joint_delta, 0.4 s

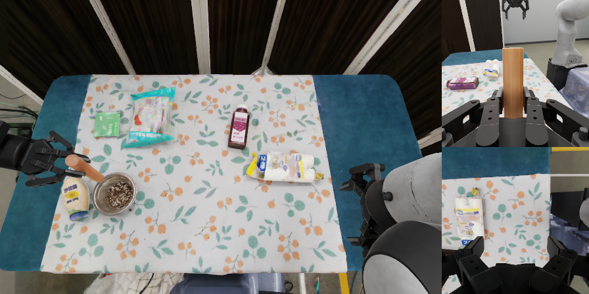R joints 1 -40 0 -153 0 112 45, 329 -244 303, -2 0 -100, -100 -1 2, 85. L joints 37 19 3 -120 -45 75 109, 402 335 232, -10 -96 -26, -99 11 -3, 25. Camera 277 -1 739, 36 2 -93, 7 -100 1

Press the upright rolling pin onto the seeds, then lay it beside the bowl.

L431348476394536699407475
